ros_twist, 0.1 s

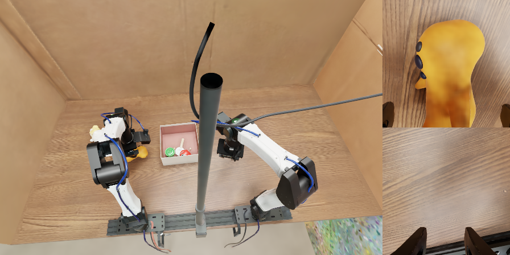R 211 -138 176, 0 0 -100, -30 -95 0, 32. L 337 301 88, 2 0 -100, -98 -22 -2, 85. Camera -163 38 988, 55 -3 -83, -8 -100 -2

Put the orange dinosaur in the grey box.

right_twist: {linear: {x: 0.000, y: 0.000, z: 0.000}, angular: {x: 0.00, y: 0.00, z: 0.00}}
right_gripper: {position: 0.033}
left_twist: {linear: {x: 0.007, y: -0.003, z: -0.104}, angular: {x: 0.01, y: 0.02, z: 0.04}}
left_gripper: {position: 0.086}
